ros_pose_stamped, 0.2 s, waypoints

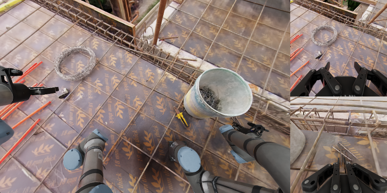R 198 -824 30, 54 -23 -81, -40 -92 -1, 15. L 376 397 426, 48 -1 -88, -3 -100 0, 87. Camera 178 -109 886, 30 2 -95, -1 -100 -3
right_pose: {position: {x: 0.1982, y: -0.8244, z: 0.0297}, orientation: {x: 0.932, y: -0.195, z: 0.300, w: 0.060}}
right_gripper: {position: 0.0151}
left_pose: {position: {x: 0.3759, y: 0.3972, z: 0.4255}, orientation: {x: 0.969, y: -0.017, z: 0.248, w: 0.002}}
left_gripper: {position: 0.0869}

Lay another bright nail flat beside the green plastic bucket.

right_pose: {position: {x: 0.1999, y: -0.8252, z: 0.0249}, orientation: {x: 0.931, y: -0.195, z: 0.301, w: 0.059}}
left_gripper: {position: 0.0876}
